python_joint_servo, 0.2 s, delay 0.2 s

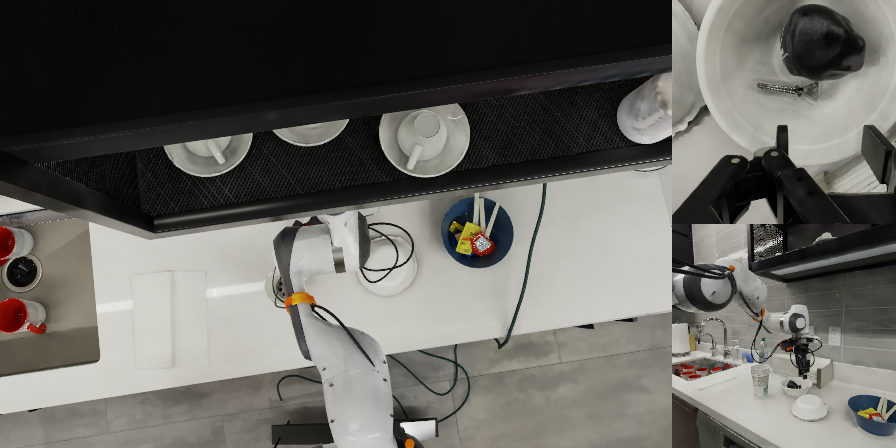R joints -1 39 4 -77 -5 120 39, 746 25 85, 6 -3 -100, 55 83 1, 54. Camera 548 35 1362, 14 0 -99, -4 -100 0
arm.servo_j([-0.013, 0.682, 0.076, -1.351, -0.088, 2.086, 0.689])
arm.gripper.move(0.054)

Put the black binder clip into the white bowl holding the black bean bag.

arm.servo_j([-0.002, 0.531, 0.077, -1.365, -0.070, 1.930, 0.690])
arm.gripper.move(0.089)
